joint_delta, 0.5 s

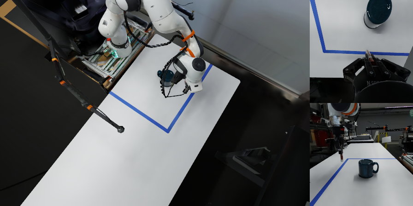R joints 13 19 -17 -122 10 140 -13, 570 -28 150, -1 2 -100, -4 100 2, 18. Camera 646 -521 1310, -16 24 -96, 82 57 0

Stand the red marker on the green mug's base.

R528363483360425514574482
